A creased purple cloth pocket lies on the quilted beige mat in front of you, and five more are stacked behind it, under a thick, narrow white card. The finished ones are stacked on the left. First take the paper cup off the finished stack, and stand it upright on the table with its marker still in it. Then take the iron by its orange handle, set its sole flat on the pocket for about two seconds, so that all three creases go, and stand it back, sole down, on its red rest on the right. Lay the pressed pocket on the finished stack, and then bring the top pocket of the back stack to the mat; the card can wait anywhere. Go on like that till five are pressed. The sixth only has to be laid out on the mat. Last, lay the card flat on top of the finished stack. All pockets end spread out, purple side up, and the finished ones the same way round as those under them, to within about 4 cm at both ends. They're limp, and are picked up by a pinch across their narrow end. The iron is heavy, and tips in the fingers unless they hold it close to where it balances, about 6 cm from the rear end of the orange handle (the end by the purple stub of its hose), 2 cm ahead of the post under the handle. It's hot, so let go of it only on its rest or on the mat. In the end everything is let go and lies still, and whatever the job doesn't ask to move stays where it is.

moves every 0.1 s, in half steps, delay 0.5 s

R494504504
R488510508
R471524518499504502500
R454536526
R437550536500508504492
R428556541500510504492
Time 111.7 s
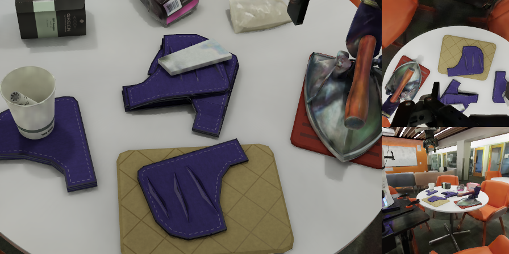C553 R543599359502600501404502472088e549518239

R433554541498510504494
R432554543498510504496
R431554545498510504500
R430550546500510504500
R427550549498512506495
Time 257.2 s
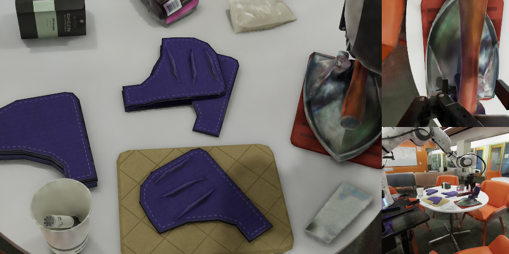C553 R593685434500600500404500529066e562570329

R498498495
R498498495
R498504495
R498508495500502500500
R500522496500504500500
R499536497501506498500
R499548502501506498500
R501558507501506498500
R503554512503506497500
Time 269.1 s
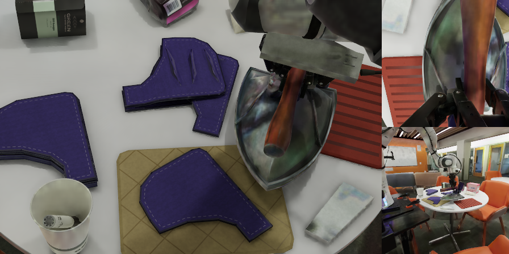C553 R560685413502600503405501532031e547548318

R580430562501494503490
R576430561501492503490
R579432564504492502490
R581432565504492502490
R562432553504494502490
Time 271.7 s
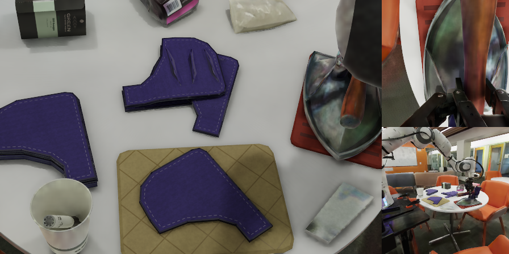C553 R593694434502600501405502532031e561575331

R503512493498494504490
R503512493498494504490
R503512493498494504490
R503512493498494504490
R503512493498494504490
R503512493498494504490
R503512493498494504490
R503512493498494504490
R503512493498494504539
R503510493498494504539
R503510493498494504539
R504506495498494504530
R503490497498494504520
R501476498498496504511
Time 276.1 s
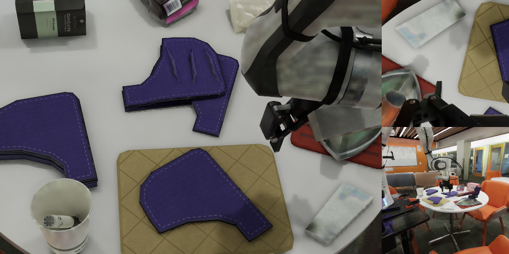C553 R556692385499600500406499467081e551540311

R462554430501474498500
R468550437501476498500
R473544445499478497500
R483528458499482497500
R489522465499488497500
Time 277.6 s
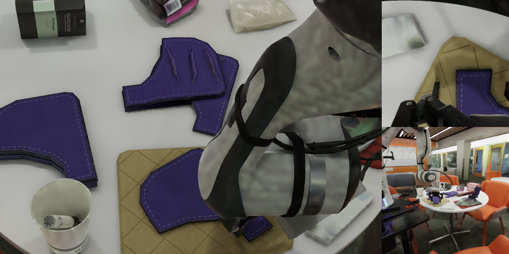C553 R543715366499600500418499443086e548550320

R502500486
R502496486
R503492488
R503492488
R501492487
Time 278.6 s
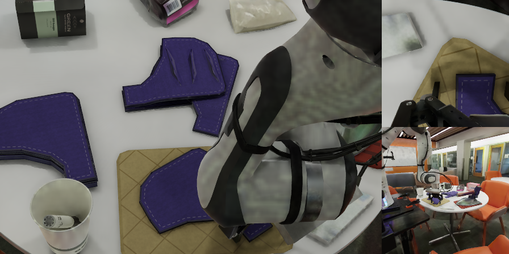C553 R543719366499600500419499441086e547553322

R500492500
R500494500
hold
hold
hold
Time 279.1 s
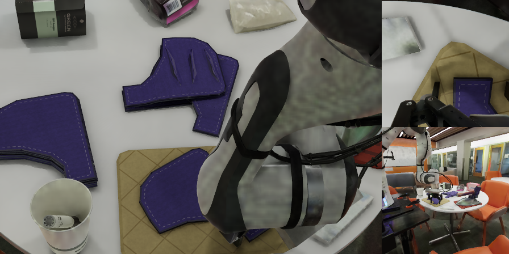C553 R543718364500600500420500440086e547552322

hold
R500502500500500500460
R500502500500500500460
R500502500500500500460
R500502500500500500460
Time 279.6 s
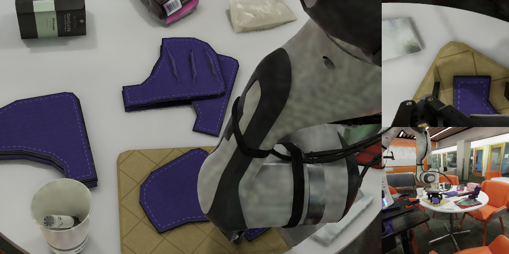C553 R543717364500600500419500441086e547551321

R500502500500500500460
R500502500500500500460
R498504499500500500460
R498504499500500500460
R498504499500500500460
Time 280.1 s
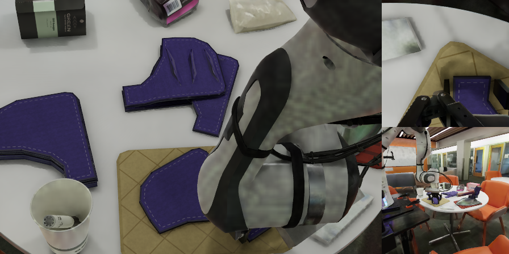C553 R543717364500600500419500441053e547551321

hold
hold
hold
hold
R498494499
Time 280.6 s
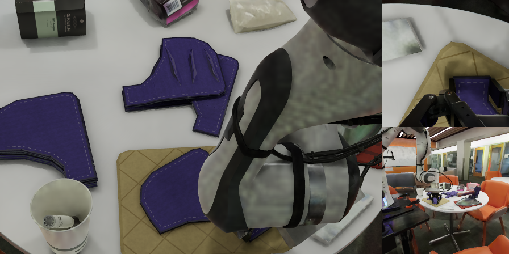C553 R544717364500600500419500441049e546550320

R498486499
R497462503
R496436505
R490400513
R485370520
R476350527
R471340531
R465342535497504501490
R461350540499508502490
R450360551499512502490
R442372560499514502490
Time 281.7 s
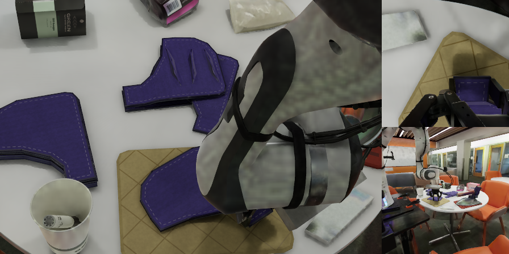C553 R541705368500600501419501441049e546543313

R434398563498512504490
R430422564498512504490
R432444558498510506490
R427466558498510506490
R422480560498510506490
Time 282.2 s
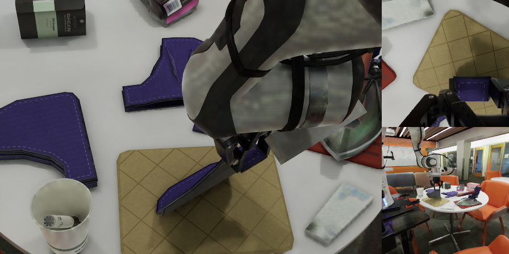C553 R534680378501600501417502444049e544531300

R421490562496510505490
R418498565496510505490
R416502569496510505490
R418504570497510503490
R418504570497510503490
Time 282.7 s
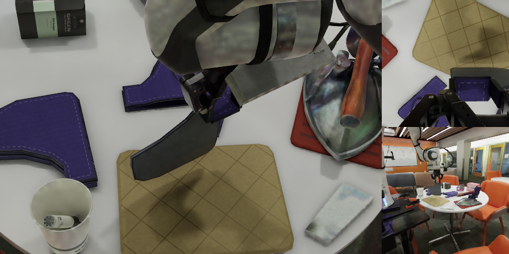C553 R522668388501600503414502449049e540529297

R418502571497508503490
R420502570497508503490
R419500572497508503490
R419502572497508501490
R422502571497508501490
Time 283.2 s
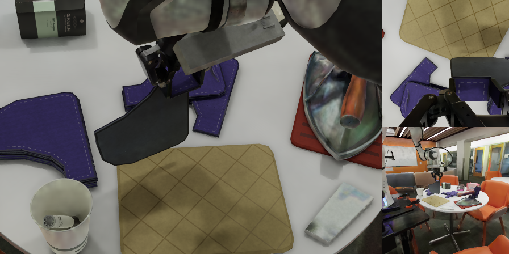C553 R507668397500600503411502454049e536534303

R421502573497508501490
R422502576497508501490
R425502575497508501490
R424502576497508501490
R423504578499508502490
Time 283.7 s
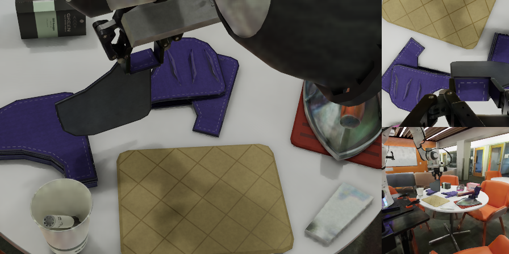C553 R492667407499600503409501458049e530541310

R424504576500508500490
R422506576500508500490
R421506577498508499490
R437506567498506499490
R446514555500506500490
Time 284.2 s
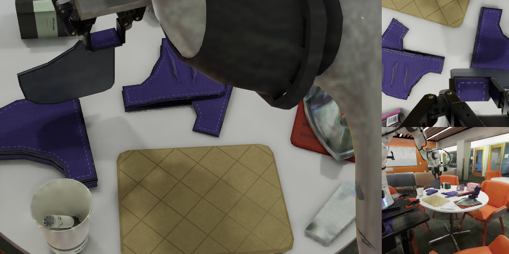C553 R477667417498600503407500463049e524551316

R453522545500506500490
R466534518500506500490
R480542496500506500490
R500548470498506499490
R513550453500506500490
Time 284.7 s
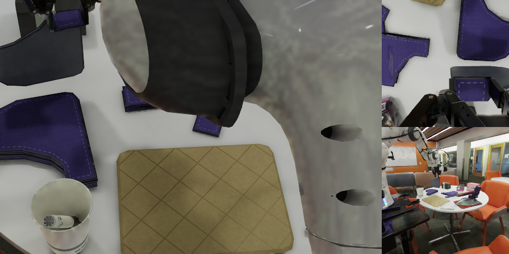C553 R463667426498600504406500467049e517562321

R523544451501506503490
R531540437500504500490
R538534427
R536528426498502499490
R538530421496502498490
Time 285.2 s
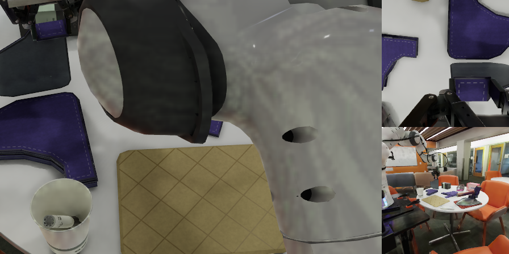C553 R458675424499600503404500471049e514568322

R539534419
R536532424496500498490
R536536424
R534538425
R530528439499500497490
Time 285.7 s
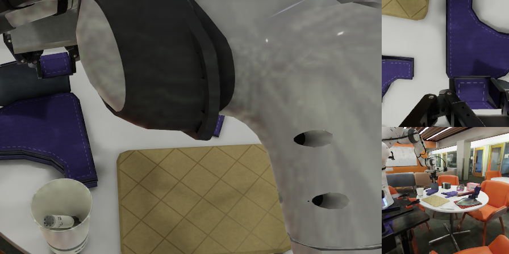C553 R461686413499600502404499472049e514563321

R530532439
R528532440
R523522456
R522522457
R522520464
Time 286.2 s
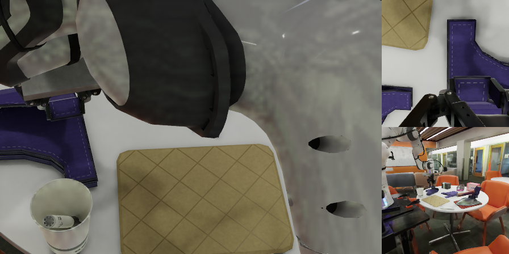C553 R465696399500600499404500472049e514560319

R521518466
R518512473
R515510480
R513508486
R511508489
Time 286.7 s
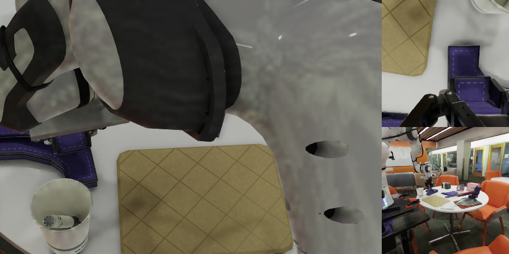C553 R468704390501600499404500472049e514559318

R510508491
R510506496
R510508498
R507512499
R507514499
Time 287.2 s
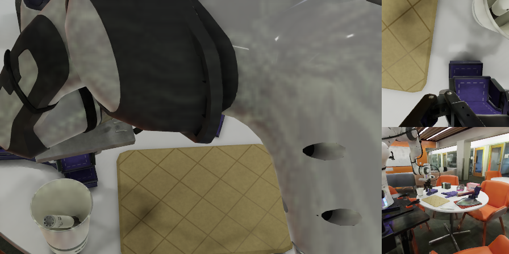C553 R470708386501600499404500472049e513559318

R506512502
R505508504
R504504506
R503502508
R503502508
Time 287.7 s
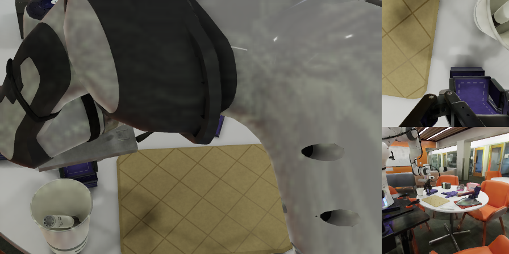C553 R471709384501600499404501472049e513559318

R503502508
R504502506
R503502503
hold
hold
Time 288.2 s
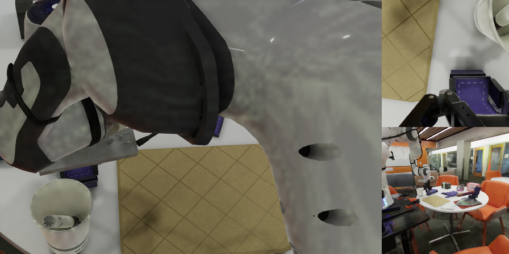C553 R471710383501600499404501472049e513560318

hold
hold
hold
R500500500500500500517
R500498500500500500517
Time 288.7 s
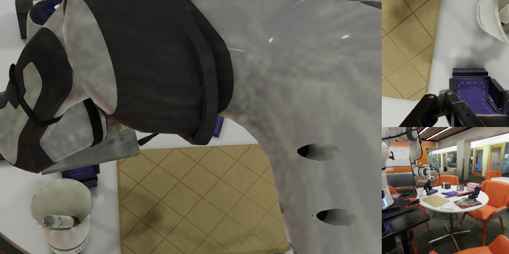C553 R471711384501600500404501472049e513560318

R500498500500500500517
R500498500500500500511
R500490500500506500500
R500480500500514500500
R501462503500530500500
R501442503500542500500
R505436513500550500500
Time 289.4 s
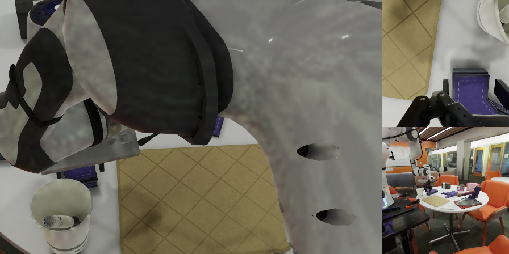C553 R471711384501600500404501472066e513560318

R512438518498552499500
R520456526496556498506
R525474534494558498506
R524490545494558498506
R520500550494558499500
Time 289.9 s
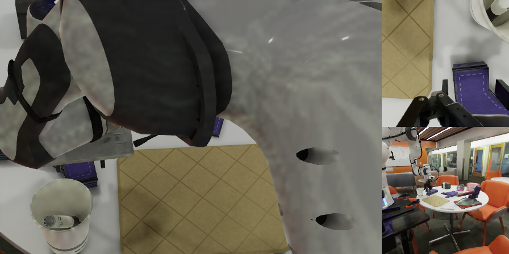C553 R471707387500600502401501489066e512559317

R515508556496558500500
R514516558496558500500
R512520559496558500500
R511522561496558500500
R509522560496558500506
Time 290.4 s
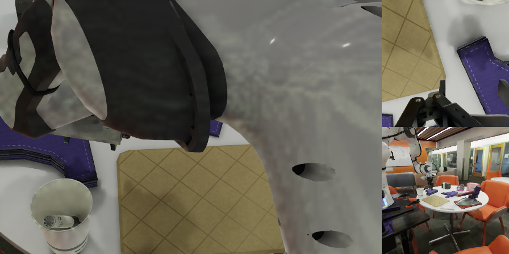C553 R477701395502600503403502524074e512557315

R510520563496558500506
R510520563496558500506
R510520563497558501500
R508520562497558501500
R508522562497558501500
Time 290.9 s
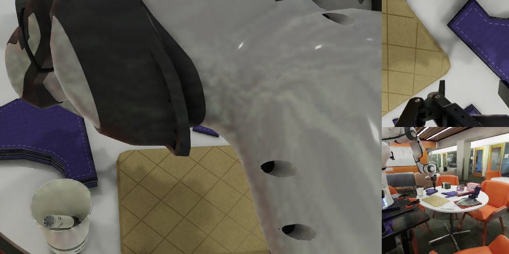C553 R482703405504600503417501556075e511563318

R508524562497558503500
R508526562497558503500
R509532560497558503506
R506536557497554503506
R501532544497540503505
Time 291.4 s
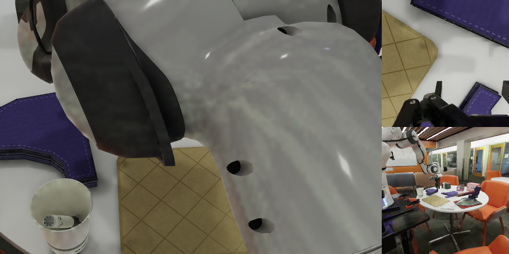C553 R487705417506600503443500582081e510571322

R497536533496528505500
R495538526496520505500
R496536520495516507500
R497534518495514507500
R495526511493510506500
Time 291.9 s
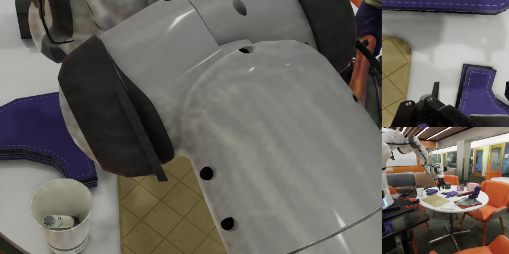C553 R491708427508600503473499596087e509581325

R495522507493508506500
R494522504493506506500
R493522501492504508500
R494522499492504508500
R494524499492504508500
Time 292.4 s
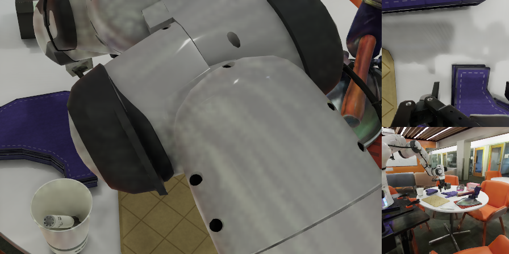C553 R491712430508600504480498598087e510588326

R494518499492504508500
R492514499492504508500
R492510499492504508500
R493508497492504508500
R493506497492504508500
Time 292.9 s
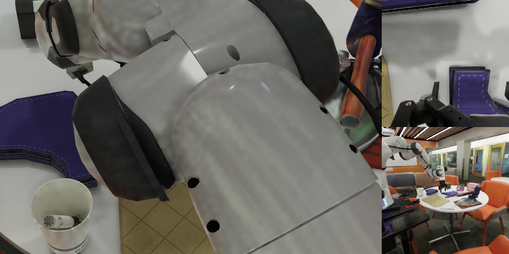C553 R492716431509600504482498598087e510592327

R493506495492504508500
R494506498495502507500
R494506499
R494504499
R494502498
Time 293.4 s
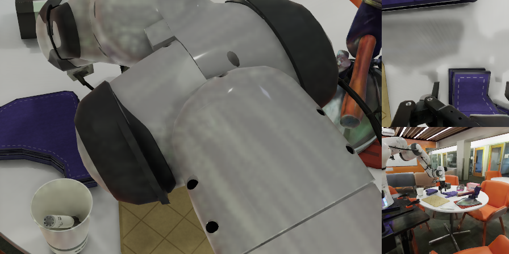C553 R491717431508600503482498598087e511594327

hold
hold
hold
hold
hold
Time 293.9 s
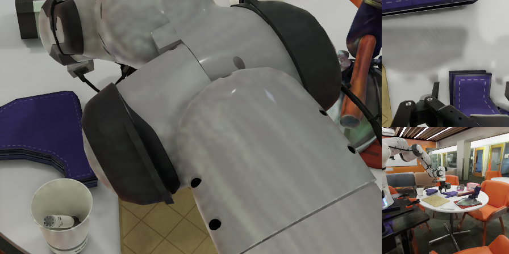C553 R491718431506600501484500599087e512595328

R503498499500500500460
R503498499500500500460
R503498499500500500460
R501498498500502500460
R501498498500502500460
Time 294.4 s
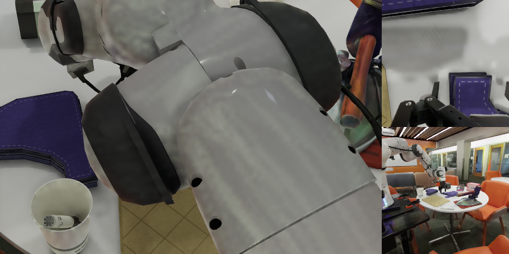C553 R490718431505600501483500599087e512596328

R501498498500500500460
R501500498500500500460
R501500498500500500460
R501500498500500500460
hold
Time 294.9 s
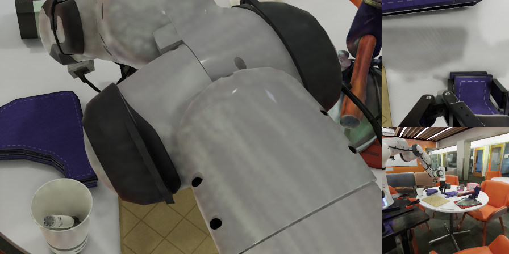C553 R490717431505600501483500599049e512595328

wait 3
R501492498
R501484498498500504490
R503460499499500508490
R504436500497500512490
R517404501498500510490
R526380500499500506490
R535372495
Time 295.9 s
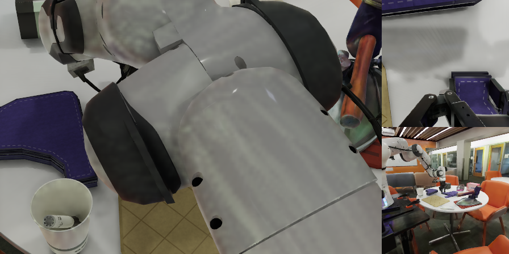C553 R491717431505600501483500599049e512595328

R539374490
R543392486496488500490
R547408487494478498490
R550424489495464496490
R553434492498454495490
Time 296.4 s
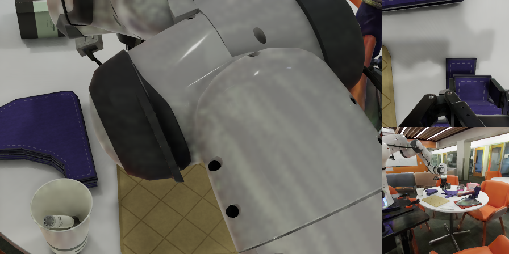C553 R493703434500600502483498599049e514585328

R553438494498448495490
R553438494497446497490
R551436493497444497490
R549432492497444497490
R546430485497444497490
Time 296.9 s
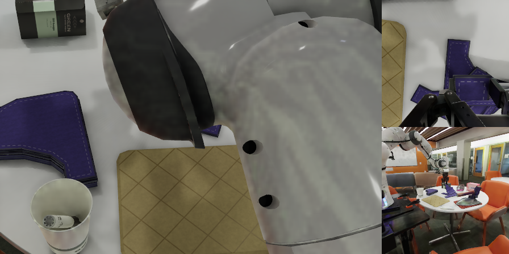C553 R500686434499600501469499595049e518571326

R542430479497444497490
R532432466499444497490
R524432454499444497490
R516438442500444496490
R513444434500444496490
